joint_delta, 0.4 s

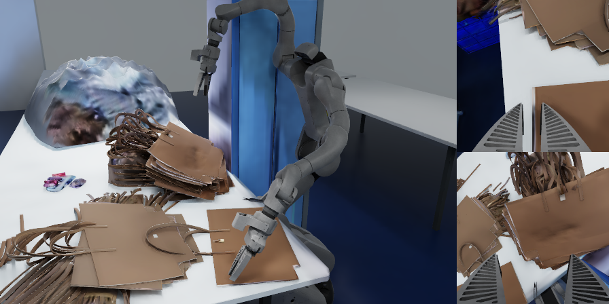R joints 107 12 167 -109 -127 -51 -27, 461 -223 506, 28 1 -96, -62 -76 -19, 119. L joints 52 52 14 -61 -15 35 -31, 598 596 43, 56 7 -83, -23 -94 -24, 30. Camera 1016 1682 920, -32 -88 -34, -94 35 0

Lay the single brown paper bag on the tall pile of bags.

R496500501502500502502500 L490494506515506491496499
